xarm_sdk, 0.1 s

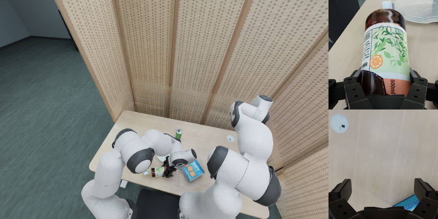R 458 -564 348, 0 0 -100, -100 2 0, 85. L 266 -32 38, -13 62 -77, 98 20 0, 55. Camera -99 -39 1129, 69 2 -72, 5 -100 2
right.set_servo_cartesian([457.8, -563.8, 348.1, 179.8, -0.1, -91.2])
right.set_gripper_position(849)
left.set_servo_cartesian([265.6, -32.4, 37.7, 179.9, -39.3, 101.8])
left.set_gripper_position(554)

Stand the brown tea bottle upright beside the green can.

right.set_servo_cartesian([457.8, -564.0, 348.1, 179.7, -0.1, -91.2])
left.set_servo_cartesian([263.5, -30.7, 90.2, 180.3, -39.9, 101.4])
left.set_gripper_position(158)
